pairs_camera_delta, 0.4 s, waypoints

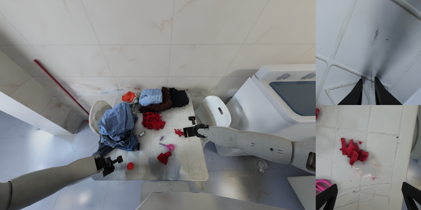R 246 200 814, -5 25 97, 99 -11 8, 89. L -342 463 793, 0 59 81, 47 72 -52, 17. Base. Camera 930, -1 -59 -81

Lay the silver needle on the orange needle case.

R: position x=+0 y=+0 z=+0 grip=+1 | L: position x=-1 y=-2 z=+1 rotation rx=+0.2 ry=+0.0 rz=+0.3 grip=-11 | base forward=+0 left=+0 turn_left=+0.0
